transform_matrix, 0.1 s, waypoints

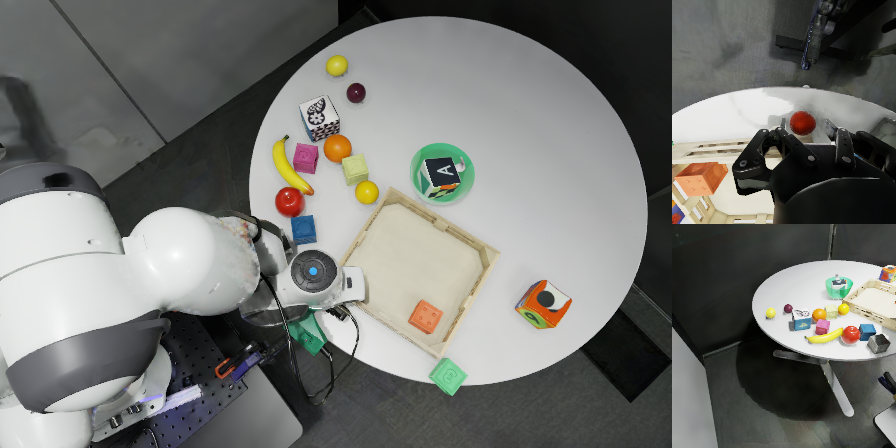R 396 -122 28, 0 0 -100, -19 98 0, 68. Camera 340 -255 1063, 18 24 -95, 78 -63 -1
matrix: -0.983 -0.185 0.001 0.396 -0.185 0.983 -0.004 -0.122 0.000 -0.004 -1.000 0.028; gripper: 0.068

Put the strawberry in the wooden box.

matrix: -0.981 -0.193 -0.009 0.397 -0.192 0.981 -0.007 -0.124 0.010 -0.006 -1.000 0.013; gripper: 0.067
